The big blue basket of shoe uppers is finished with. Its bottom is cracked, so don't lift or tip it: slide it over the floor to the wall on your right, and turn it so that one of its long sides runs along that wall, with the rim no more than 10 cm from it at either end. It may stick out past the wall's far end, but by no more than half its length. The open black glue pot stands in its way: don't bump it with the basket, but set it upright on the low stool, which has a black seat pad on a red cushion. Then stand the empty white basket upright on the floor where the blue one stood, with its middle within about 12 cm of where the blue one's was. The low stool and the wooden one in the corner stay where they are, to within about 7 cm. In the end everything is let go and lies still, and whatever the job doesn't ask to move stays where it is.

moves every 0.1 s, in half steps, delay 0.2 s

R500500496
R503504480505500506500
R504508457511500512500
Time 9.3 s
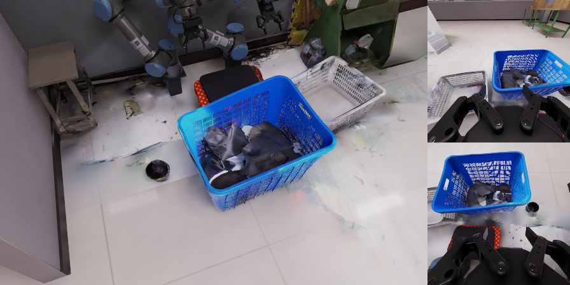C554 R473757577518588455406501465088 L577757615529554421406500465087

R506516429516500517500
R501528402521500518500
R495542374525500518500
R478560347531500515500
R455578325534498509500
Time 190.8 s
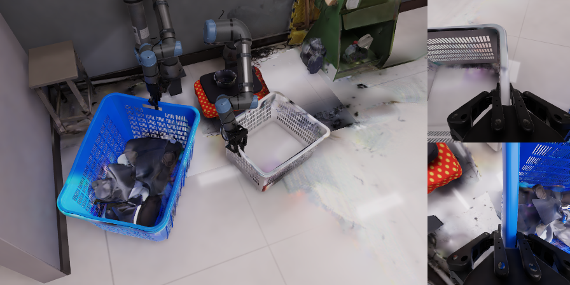C554 R415823545502598483475484405026 L531852482534585459420503440023

R486490496497498499490 L472510485502502499490
R486492496 L473510483
R486490496 L473508483
R486490496498498501490 L474508484
R486490496 L476508488
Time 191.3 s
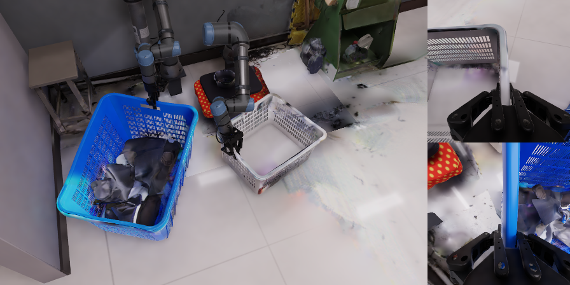C554 R413823546503598483477484404026 L525852478534585459420503441023

R488490495 L476508488
R488492495496498500490 L475508486
R486490496 L473510483
R486490496 L474510484502502499490
R486490496497498499490 L472510485
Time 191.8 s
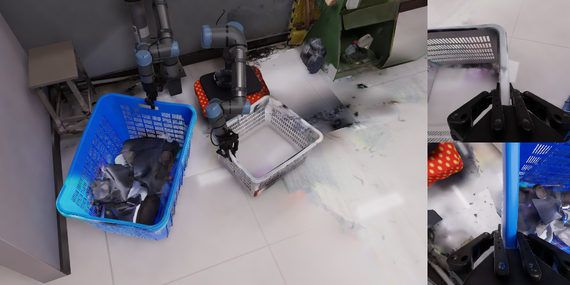C554 R410823546502598483479484404026 L519852475534585459420503441023

R486492496 L472508485
R485492497 L474508484
R488492495497498499490 L477508487
R488492495 L476510488
R488492495 L473510487
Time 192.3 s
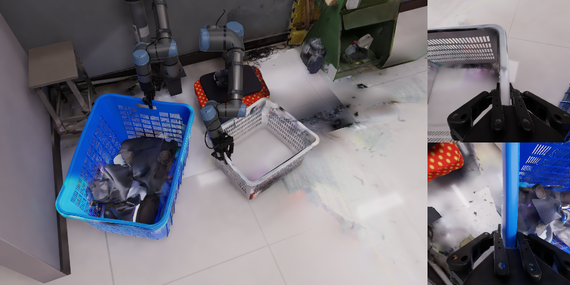C554 R407823547503598483480484403026 L512852471534585459419504441023

R486490496496498500490 L472510485501502502490
R486490494 L472510485
R486490494496496500490 L472510485
R488492495 L473510487
R488492495 L481510490
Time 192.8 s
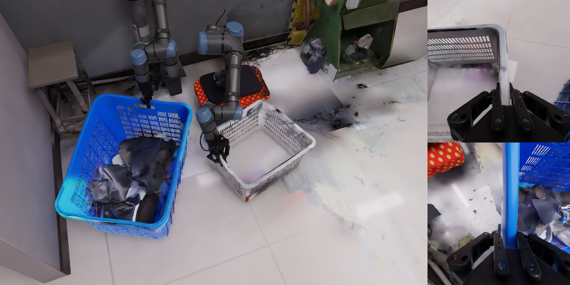C554 R404823547503598483482483403026 L507852467533585459419503442023

R488492495 L486510494
R486492496498498501490 L492512497
R486492496 L496512500
R486492496 L500518500
R486492494497498499490 L501520502
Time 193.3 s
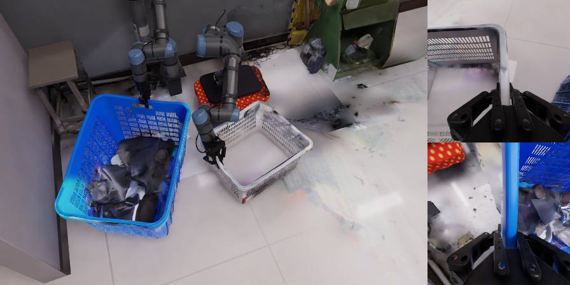C554 R401823548504598483484483403026 L502852465532585459418503442023

R489490492 L501520502
R492490493 L504520503
R492490493 L504520503502500499530
R487492493496498500490 L504516503502500499530
R486492494 L504516503502500499530
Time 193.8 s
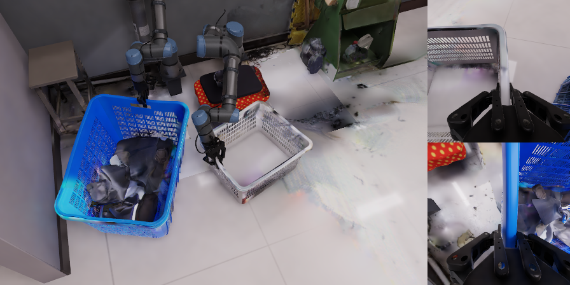C554 R399823548504598483485484402026 L502853465532585458418503442023

R487490493496496500490 L503516505502500499522
R488492495 L500506509502500499540
R486492494 L496494514502500499534
R486492494498498501490 L490476512502500499534
R486492494 L490470512500500500522
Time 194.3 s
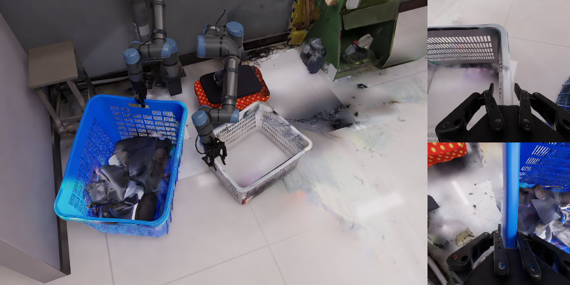C554 R396823549504598482487483402026 L502854465533585458418503442059

R486492494 L492470511501500502509
R486492494497498499490 L493468513
R486490494 L490472512
R489490492 L492478511
R489490492 L493480508
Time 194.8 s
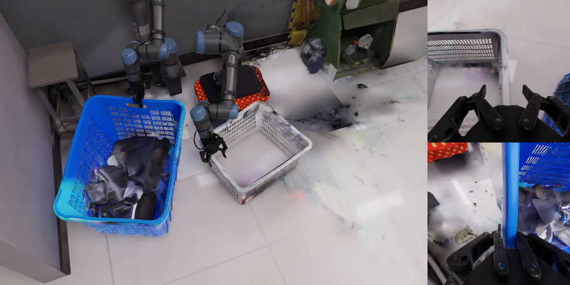C554 R393823549505598483489484402026 L500848468532585459418503443087

R491492491498498501490 L493482508
R492492493 L494482510
R494492492 L496484509
R494490492 L497484506
R494490492 L497486506
